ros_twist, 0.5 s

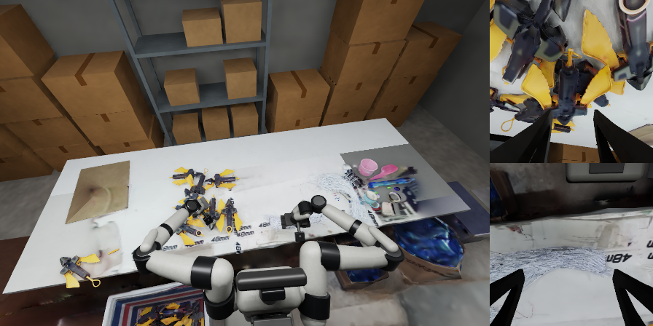R 308 -193 190, -1 -2 -100, 2 100 -2, 89. L 471 313 143, 32 23 -92, -59 81 0, 42. Camera -109 60 1234, 63 -2 -77, -7 -100 -2

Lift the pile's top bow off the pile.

right_twist: {linear: {x: -0.003, y: 0.000, z: -0.002}, angular: {x: 0.00, y: 0.01, z: 0.00}}
right_gripper: {position: 0.089}
left_twist: {linear: {x: 0.028, y: 0.023, z: -0.055}, angular: {x: 0.05, y: -0.03, z: -0.10}}
left_gripper: {position: 0.043}
